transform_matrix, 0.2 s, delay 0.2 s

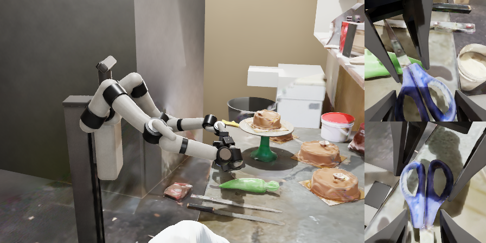R 574 -110 87, -27 72 -64, 94 35 0, 32. L 560 -67 89, -9 -85 -52, -99 11 0, 58. Base. Camera 471 -1686 871, -5 94 -34, 100 6 0
right matrix: -0.226 0.937 -0.266 0.574 0.600 0.349 0.720 -0.110 0.767 0.003 -0.641 0.087; gripper: 0.032
left matrix: -0.057 -0.994 -0.092 0.560 -0.520 0.108 -0.847 -0.067 0.852 -0.001 -0.523 0.089; gripper: 0.058
base: 0.000 0.000 0.000

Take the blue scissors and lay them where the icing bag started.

right matrix: -0.226 0.937 -0.266 0.573 0.600 0.349 0.719 -0.110 0.767 0.003 -0.642 0.086; gripper: 0.023
left matrix: -0.056 -0.994 -0.092 0.560 -0.520 0.108 -0.847 -0.067 0.852 0.000 -0.523 0.089; gripper: 0.080
